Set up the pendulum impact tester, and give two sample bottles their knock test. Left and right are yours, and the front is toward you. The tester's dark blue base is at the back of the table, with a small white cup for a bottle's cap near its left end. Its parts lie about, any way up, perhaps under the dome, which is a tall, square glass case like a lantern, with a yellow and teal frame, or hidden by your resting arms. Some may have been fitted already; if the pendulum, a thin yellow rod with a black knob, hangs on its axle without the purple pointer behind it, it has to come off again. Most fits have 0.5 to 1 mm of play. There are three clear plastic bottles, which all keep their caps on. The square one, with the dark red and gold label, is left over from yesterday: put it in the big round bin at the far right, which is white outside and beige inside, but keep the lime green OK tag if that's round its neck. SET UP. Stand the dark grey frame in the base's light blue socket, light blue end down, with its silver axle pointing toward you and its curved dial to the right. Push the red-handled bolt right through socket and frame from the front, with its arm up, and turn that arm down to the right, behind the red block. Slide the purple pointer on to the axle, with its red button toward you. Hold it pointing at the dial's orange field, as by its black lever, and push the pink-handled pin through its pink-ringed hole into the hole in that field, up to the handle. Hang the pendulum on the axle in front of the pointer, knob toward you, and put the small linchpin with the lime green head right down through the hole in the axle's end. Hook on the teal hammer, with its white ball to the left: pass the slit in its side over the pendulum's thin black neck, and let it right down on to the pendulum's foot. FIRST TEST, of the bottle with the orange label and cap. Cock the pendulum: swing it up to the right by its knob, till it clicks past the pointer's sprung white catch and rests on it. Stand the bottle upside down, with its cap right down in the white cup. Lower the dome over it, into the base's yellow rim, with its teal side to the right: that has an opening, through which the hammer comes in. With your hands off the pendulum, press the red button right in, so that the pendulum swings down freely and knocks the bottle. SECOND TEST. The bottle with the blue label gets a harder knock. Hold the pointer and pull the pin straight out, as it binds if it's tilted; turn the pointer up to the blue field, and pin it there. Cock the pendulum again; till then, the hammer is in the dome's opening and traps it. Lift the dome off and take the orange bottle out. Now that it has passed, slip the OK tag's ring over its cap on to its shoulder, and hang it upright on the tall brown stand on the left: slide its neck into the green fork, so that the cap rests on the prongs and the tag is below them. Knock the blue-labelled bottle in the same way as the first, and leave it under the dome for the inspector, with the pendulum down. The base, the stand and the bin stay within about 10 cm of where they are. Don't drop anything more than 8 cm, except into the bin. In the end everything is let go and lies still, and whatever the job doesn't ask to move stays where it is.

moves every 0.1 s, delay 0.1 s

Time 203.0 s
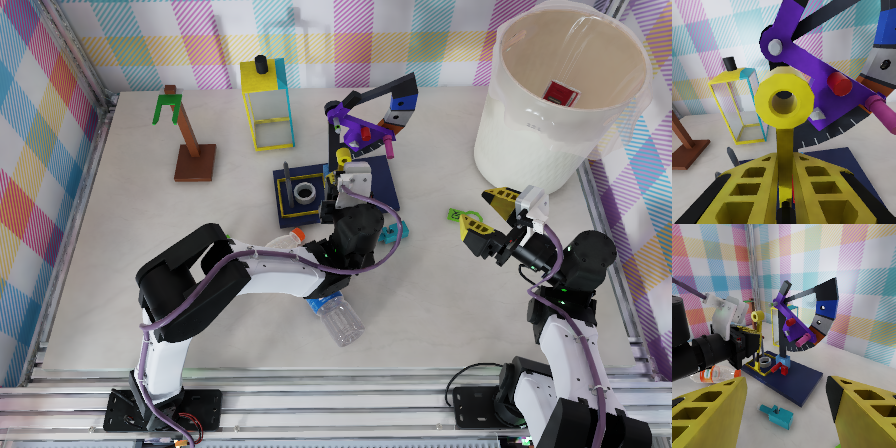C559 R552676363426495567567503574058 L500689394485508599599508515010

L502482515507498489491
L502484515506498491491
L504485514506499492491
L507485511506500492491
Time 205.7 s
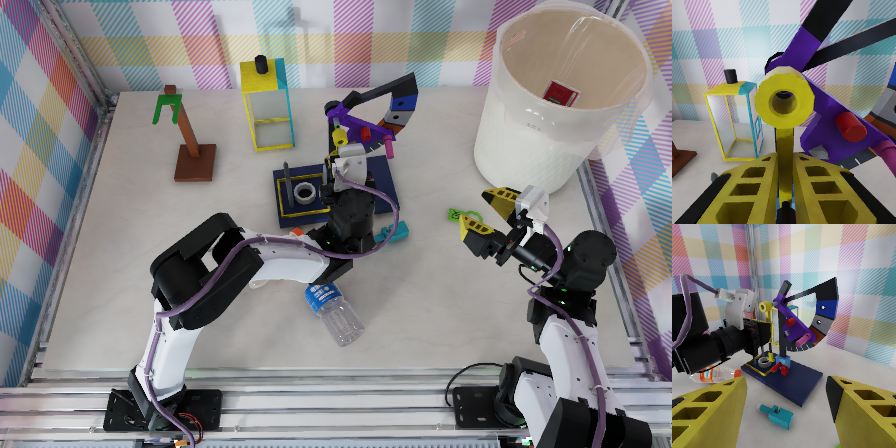C559 R552676363426495567567503574058 L500685402483500599599498517010

hold
hold
L499502499
L499502499
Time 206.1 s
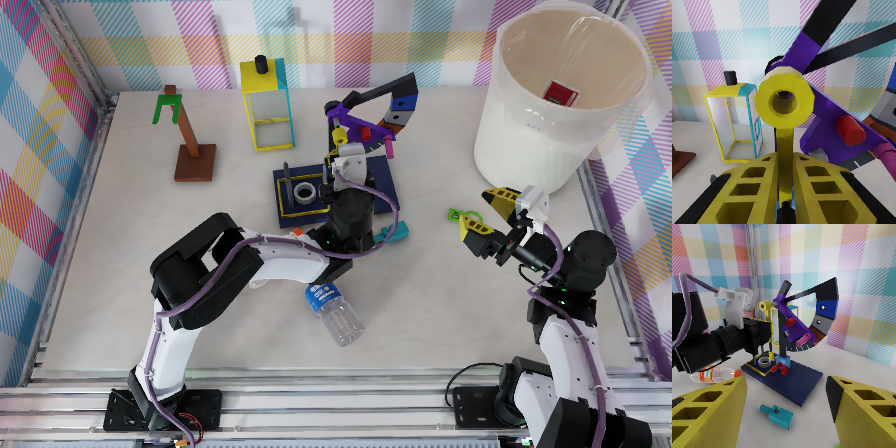C559 R552676363426495567567503574058 L500685402483500599599498516010

L499502499
L499502499
L499502499
L499502499
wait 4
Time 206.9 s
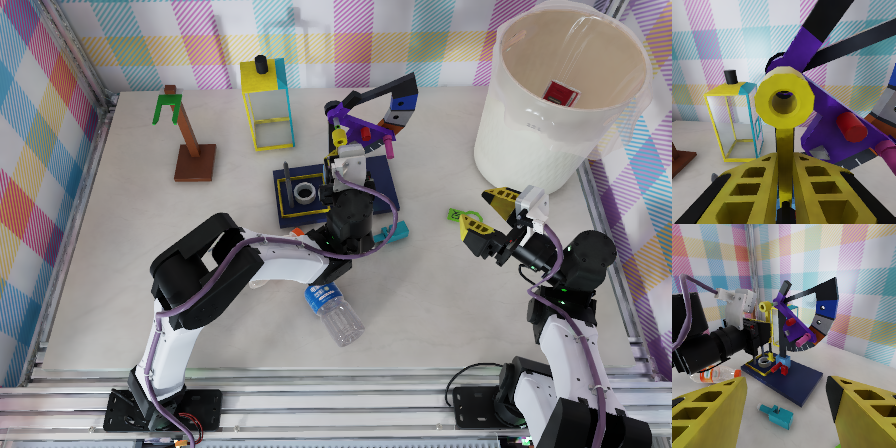C559 R552676363426495567567503574058 L500685402484500599599498516010

hold
L500499502
L499499504
L499499507
L498499508
L500499507
L501499505
L501499504
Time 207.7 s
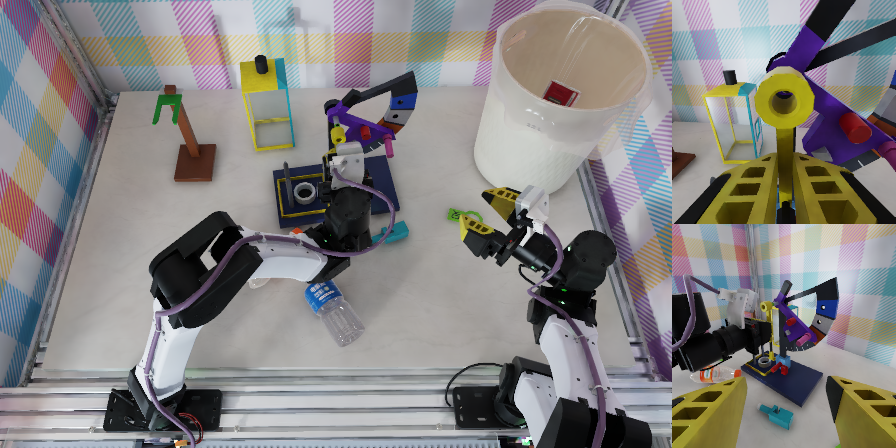C559 R552676363426495567567503574058 L499685403484500599599498516010

L501499504
L501499504
L501499504
L501500503
L500501502
hold
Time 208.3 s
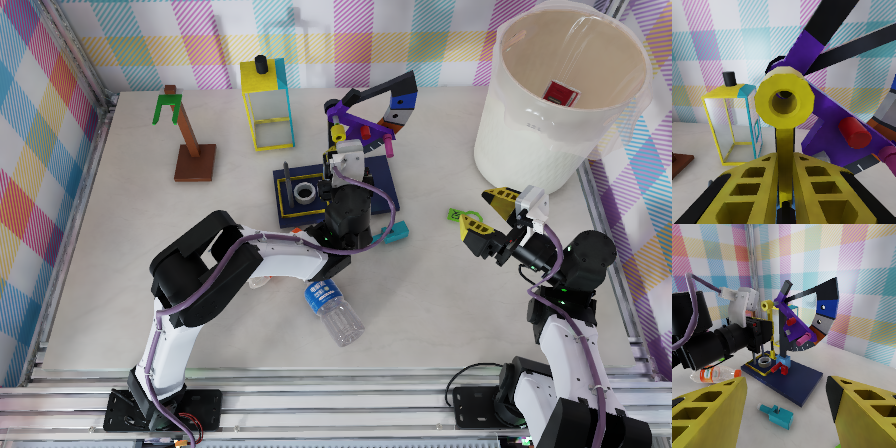C559 R552676363426495567567503574058 L499685404484499599599498516010

hold
hold
hold
L499501505
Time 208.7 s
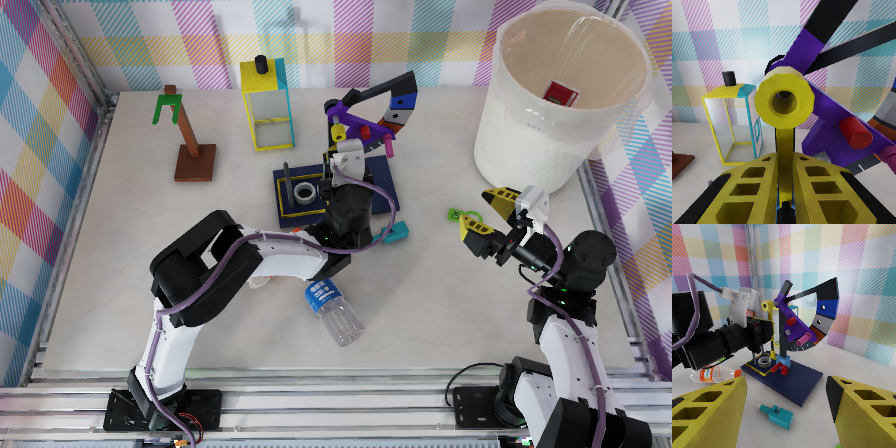C559 R552676363426495567567503574058 L499685404484500599599498516010

L498501510
L497500513499499500491
L498500513
L499500511
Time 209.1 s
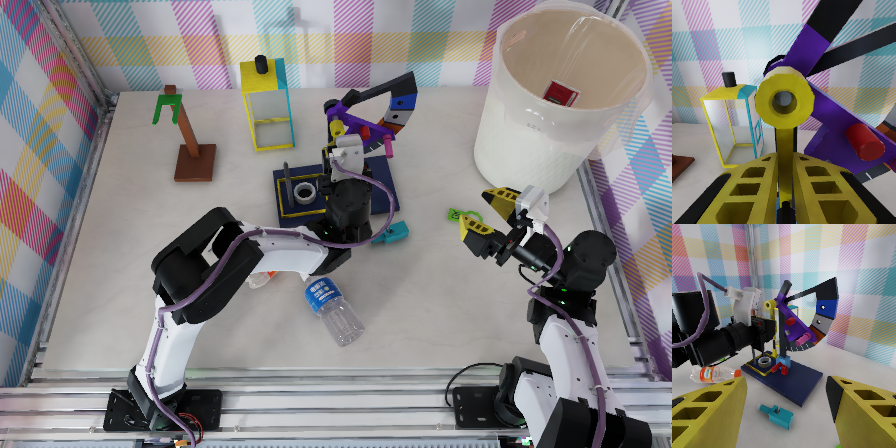C559 R552676363426495567567503574058 L498685408482500598598500518010

L501501506
L500501506
L499501507
L499501509499501498491
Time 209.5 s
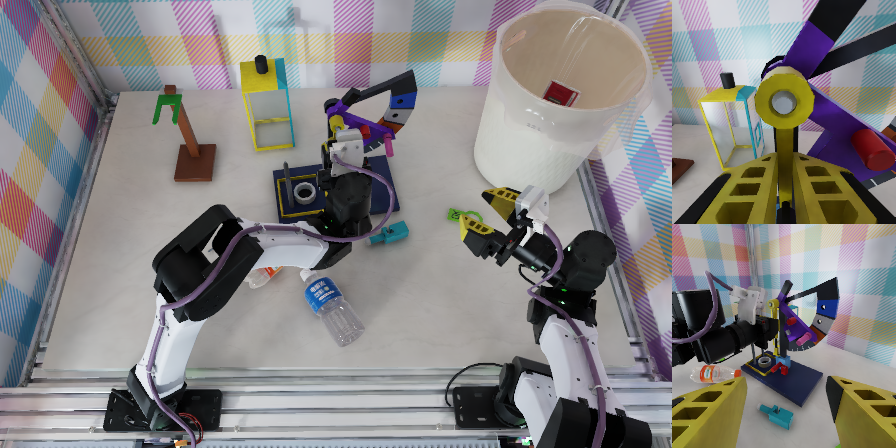C559 R552676363426495567567503574058 L498685409482501598598500518010

L498501510
L498501510
L499501506
L500501502
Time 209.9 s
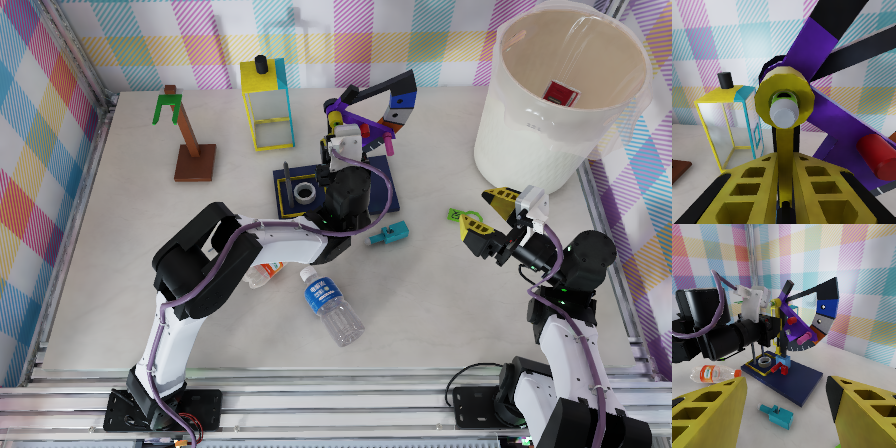C559 R552676363426495567567503574058 L498685411482502598598500518010

hold
hold
hold
hold
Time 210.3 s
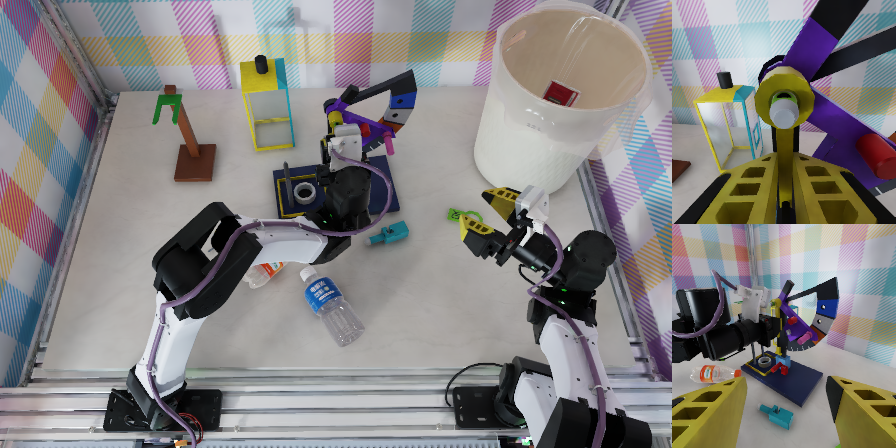C559 R552676363426495567567503574058 L498685411483502598598499517010

hold
hold
hold
L500501501500500501520
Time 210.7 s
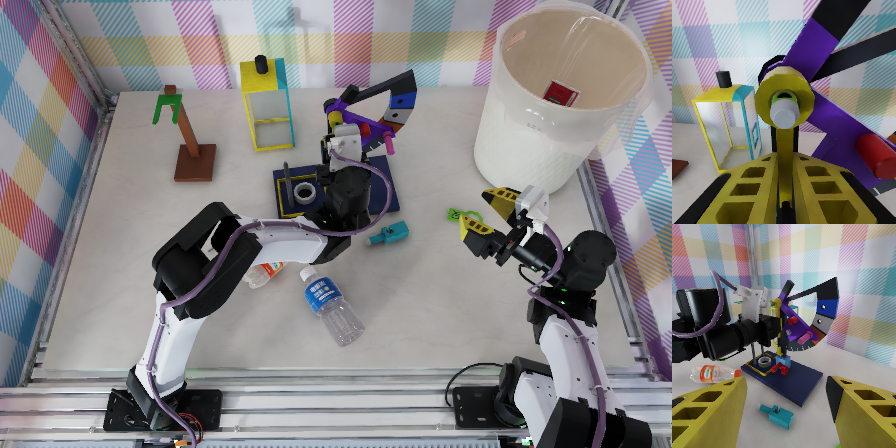C559 R552676363426495567567503574058 L498685411483502599599498517010

L500500501500500501520
L500500501500500501515
L503500497
L506500496
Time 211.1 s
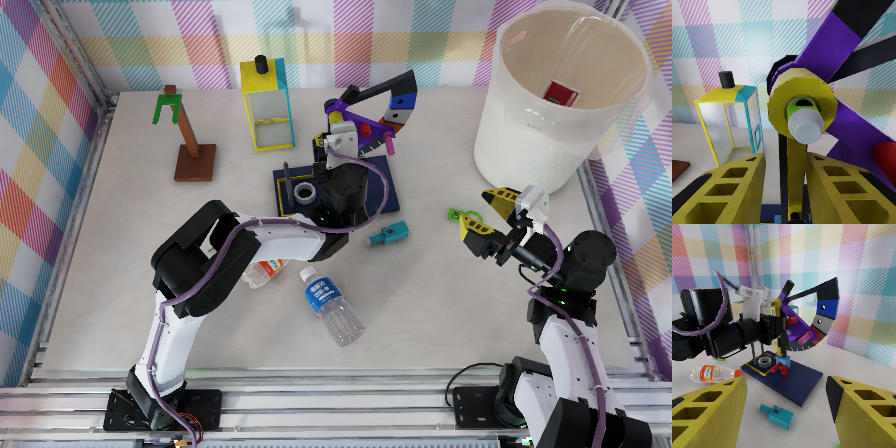C559 R552676363426495567567503574058 L496685413482502598598498518028

L506500496
L504500497
L502500498
L502500498
L502500498
L502500498
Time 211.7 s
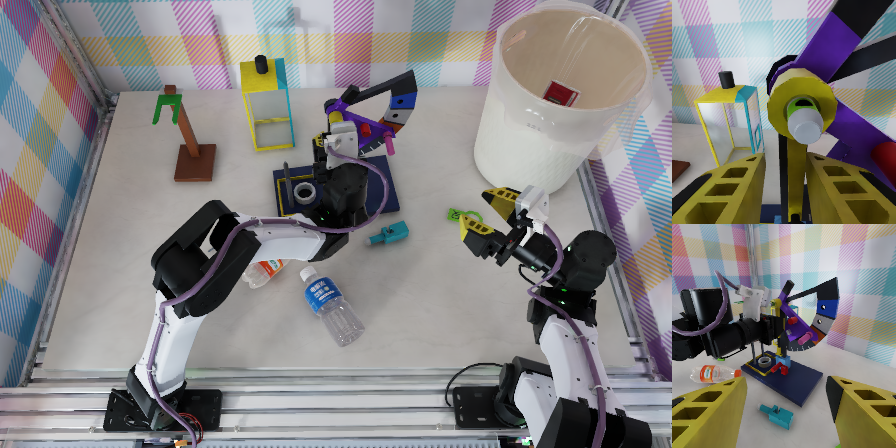C559 R552676363426495567567503574058 L496685413482502598598498518028

L502500498
L502500498
hold
hold
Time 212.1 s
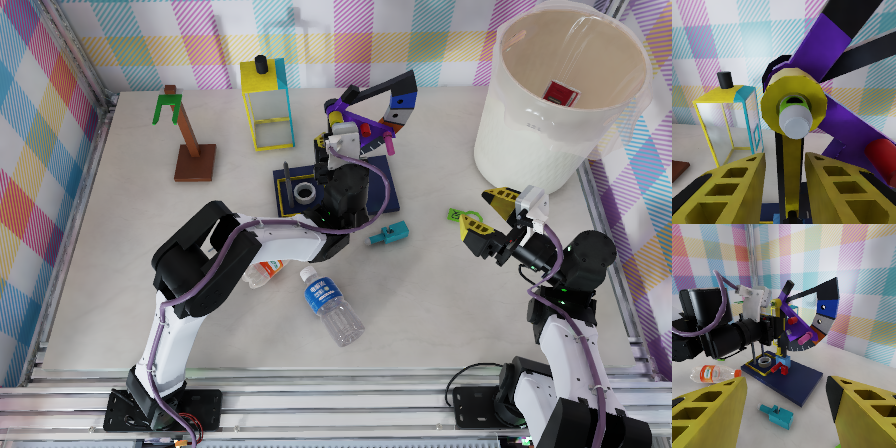C559 R552676363426495567567503574058 L497685412482502598598499518028

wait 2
L500501491
L502501483
L504501470
L502499460
L488493457500498500500
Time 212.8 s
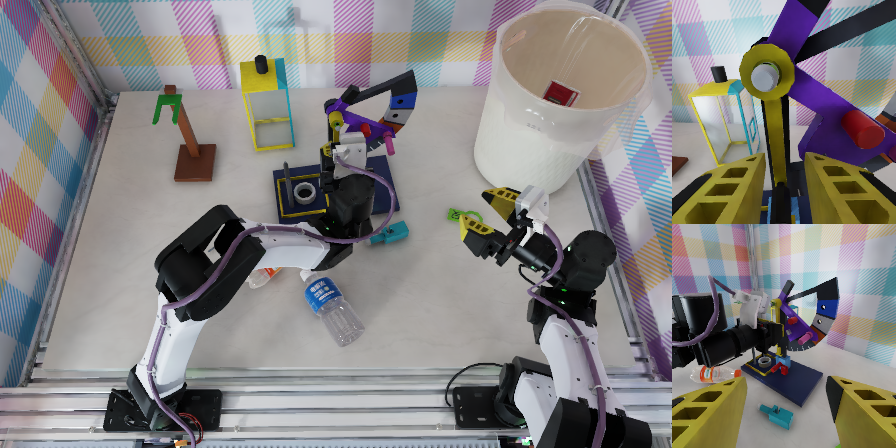C559 R552676363426495567567503574058 L501690405486504599599503514028

L475483457500498500500
L465474461501497499500
L459473467500497502500
L457482470497498506500
